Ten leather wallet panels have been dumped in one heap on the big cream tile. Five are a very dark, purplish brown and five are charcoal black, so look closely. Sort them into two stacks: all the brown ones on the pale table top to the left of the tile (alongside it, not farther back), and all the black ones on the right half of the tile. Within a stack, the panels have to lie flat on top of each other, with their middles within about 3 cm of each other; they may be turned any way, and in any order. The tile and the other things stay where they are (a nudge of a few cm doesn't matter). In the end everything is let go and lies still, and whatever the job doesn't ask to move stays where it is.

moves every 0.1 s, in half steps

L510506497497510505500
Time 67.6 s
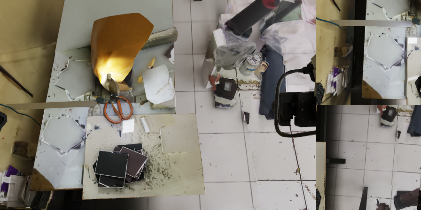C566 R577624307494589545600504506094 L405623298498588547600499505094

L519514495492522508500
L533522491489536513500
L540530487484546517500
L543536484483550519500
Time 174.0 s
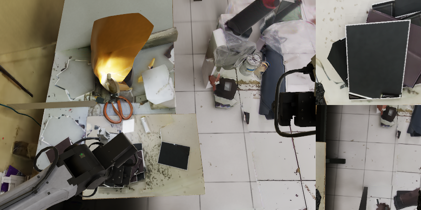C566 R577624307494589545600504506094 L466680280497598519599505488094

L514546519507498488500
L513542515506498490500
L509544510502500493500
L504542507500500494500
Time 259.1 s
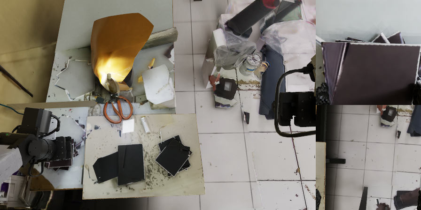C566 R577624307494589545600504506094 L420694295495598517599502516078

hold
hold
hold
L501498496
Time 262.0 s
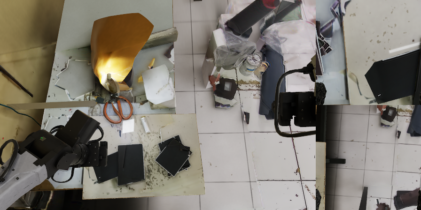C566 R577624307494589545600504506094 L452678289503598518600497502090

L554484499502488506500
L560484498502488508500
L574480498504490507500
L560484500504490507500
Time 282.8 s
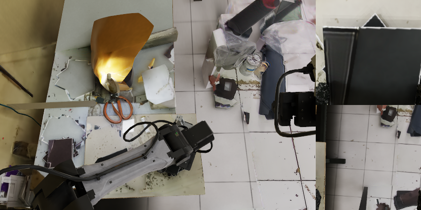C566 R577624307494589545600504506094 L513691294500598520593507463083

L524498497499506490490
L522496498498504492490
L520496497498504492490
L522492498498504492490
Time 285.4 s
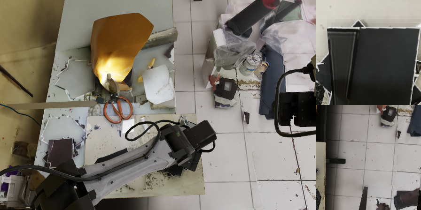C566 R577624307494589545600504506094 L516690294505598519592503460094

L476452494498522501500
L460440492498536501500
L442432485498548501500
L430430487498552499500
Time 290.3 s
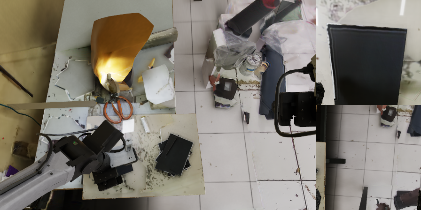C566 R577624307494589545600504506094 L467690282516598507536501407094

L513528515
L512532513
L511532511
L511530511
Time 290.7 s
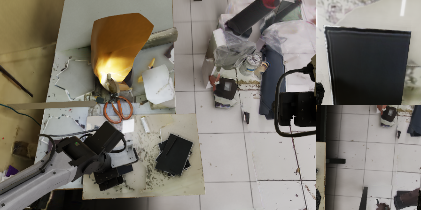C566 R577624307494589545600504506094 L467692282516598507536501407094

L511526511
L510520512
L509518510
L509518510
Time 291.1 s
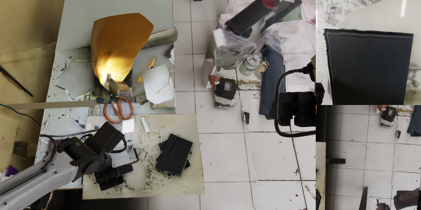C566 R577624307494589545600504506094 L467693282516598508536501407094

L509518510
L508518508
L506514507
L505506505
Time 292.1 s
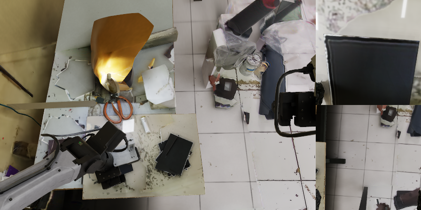C566 R577624307494589545600504506094 L468694284517598508536502407094

L500504500
L499504498
L499504498
L499504498
L499504498
L499504498
L499504498
L499504498
L499504498
L499504498498500501471
L499504498498500501471
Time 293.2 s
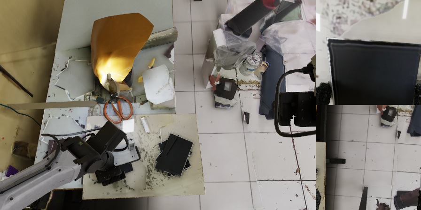C566 R577624307494589545600504506094 L469694285517598510537503407078

L498504494496500501485
L498504492494500502489
L498504492494500502489
L498502492496500501489
L498502494
L498502494
L498502492
L498502494
L498502492
L498502492
L498502494
L498502494
L498502494
L498502494
L498502492
L498502494
L498502494
L500486494
L502468493
L526440497
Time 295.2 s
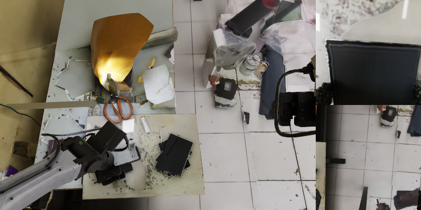C566 R577624307494589545600504506094 L469694284517598509536502407076

L549412505
L575410514
L578426511
L568446504497494505490
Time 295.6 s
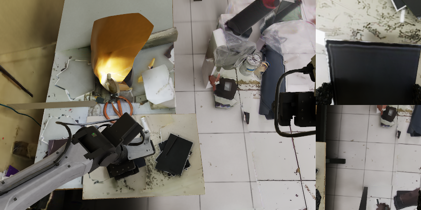C566 R577624307494589545600504506094 L481684287519598509534502406076

L568458504498492507490
L574460510501492504490
L575462514505490503490
L576468518505490503490
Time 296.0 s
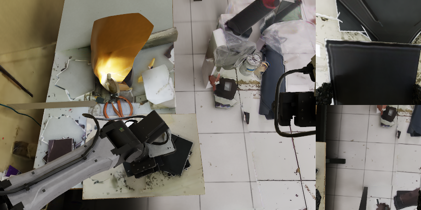C566 R577624307494589545600504506094 L495682287518598506534500406076

L576472520505490503490
L572476521507492504490
L570484520507492504490
L564488520507492504490
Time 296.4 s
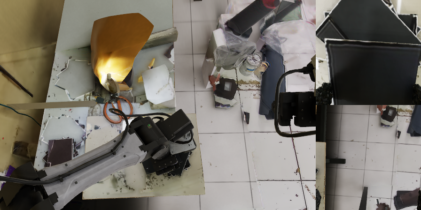C566 R577624307494589545600504506094 L509683290518598506534500406076

L549488518507492504490
L535494515507492504490
L527494513507494504490
L523494514509494502490
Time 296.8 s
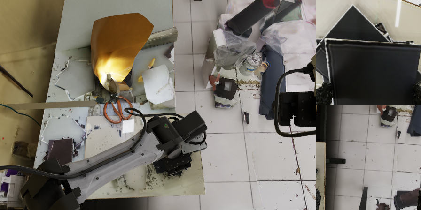C566 R577624307494589545600504506094 L516686290516599506535500406076

L518494514509494502490
L514492515508494500490
L516490518510494499490
L516484518512496497490
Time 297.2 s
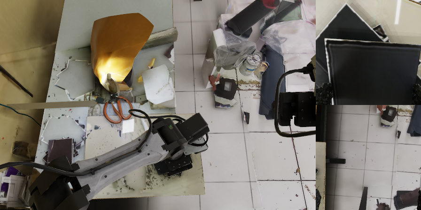C566 R577624307494589545600504506094 L516690290514599504535499406076

L516484518512496497490
L516484518512496497490
L516484518512496497490
L516486518513496494490
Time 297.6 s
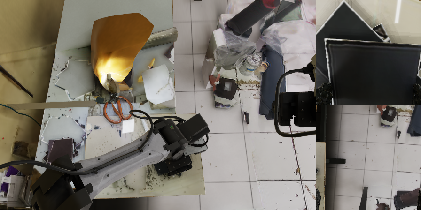C566 R577624307494589545600504506094 L516691290513599504535499406076

L516486518513496494490
L513484517513496494490
L508486514512496497490
L506486513510496499490
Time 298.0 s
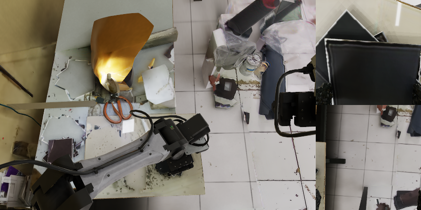C566 R577624307494589545600504506094 L517692291515599505535500406077

L505486511510496499490
L505484511510496499490
L503484512510496499490
L505486511508496498490
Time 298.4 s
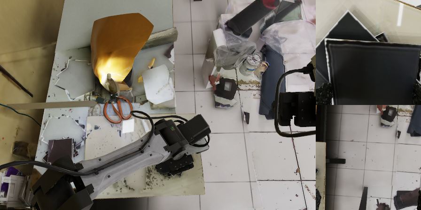C566 R577624307494589545600504506094 L517692291514599507536502407077

L505486509506498498490
L504486507
L504486505
L505486505
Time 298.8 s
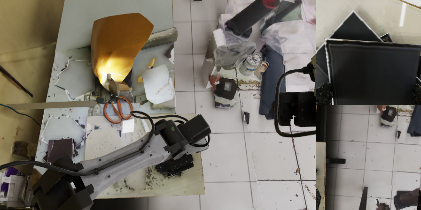C566 R577624307494589545600504506094 L517692292513599509537503407077

L505486503
L505486503
L505488503
L505488503
L502490501
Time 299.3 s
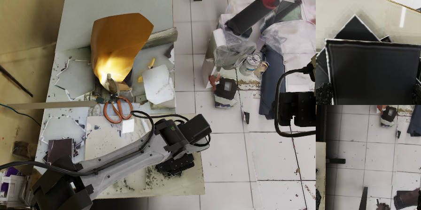C566 R577624307494589545600504506094 L518691292514599509537503407077

L502492499
L499494498
L499494498
L499496498
L499496498
L500496500
L500496500
L500496500
L500496500
L500496500
L500496500
hold
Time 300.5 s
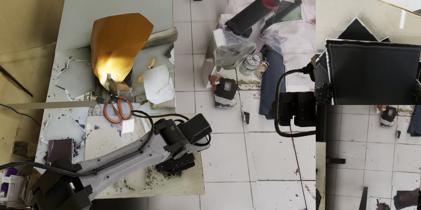C566 R577624307494589545600504506094 L518690292515598510537504407077

hold
hold
hold
L500502500500500500514
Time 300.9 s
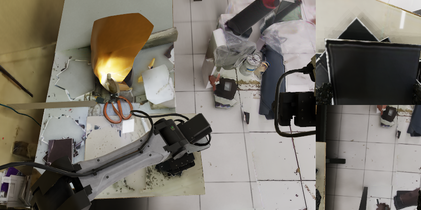C566 R577624307494589545600504506094 L518690292515598510537504407078

L499502498500500500512
L499502498500500500508
hold
hold
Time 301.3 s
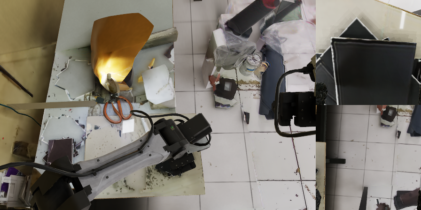C566 R577624307494589545600504506094 L518690292515598510537504407088

L498502499
L498488499
L496472499
L485442500498500501506
L476414503498500501506
L455396502496500501500
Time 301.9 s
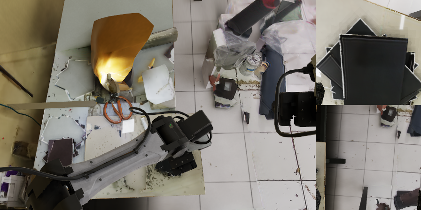C566 R577624307494589545600504506094 L518681292516598511537504407093

L435392499494500502500
L421404501491502505500
L419418500491502507500
L437442497491504507500
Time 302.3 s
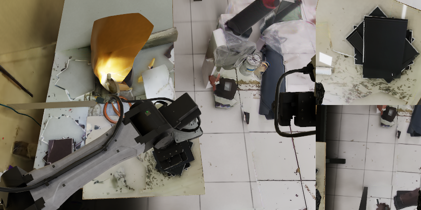C566 R577624307494589545600504506094 L508664294518598512539504408093

L450460491491506507500
L471480492491506507500
L481492493493504504500
L490498494493504504500
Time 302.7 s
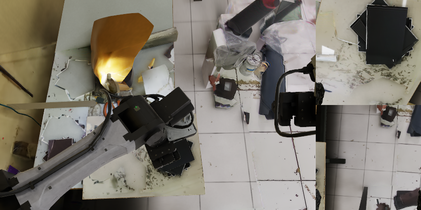C566 R577624307494589545600504506094 L504660293516598510538503408093

L491502498494504502500
L494500500494502502500
L494502500
L496502501
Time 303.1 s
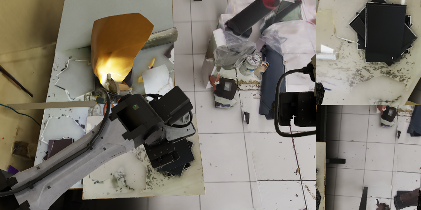C566 R577624307494589545600504506094 L504660293516598508537502407093

L498504501
L500506500
L500508500
L500510500
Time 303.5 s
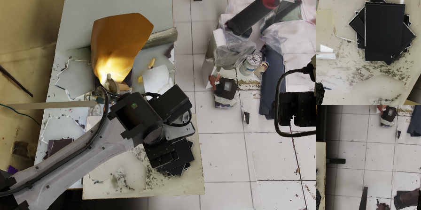C566 R577624307494589545600504506094 L503659293516598508537501407093

L500510500
L500510500
L500510500
L500510500
L500510500
L500508500
L500508500
L500508500
L500508500
L500504500
hold
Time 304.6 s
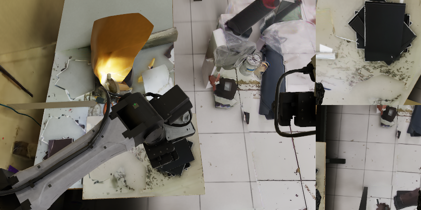C566 R577624307494589545600504506094 L503660293516598507537501407093

hold
hold
hold
hold
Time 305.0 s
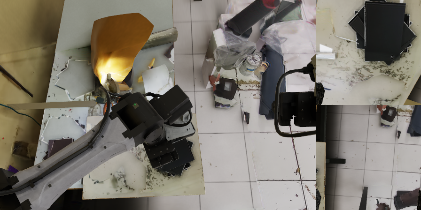C566 R577624307494589545600504506094 L503660293516598507537501407093

done
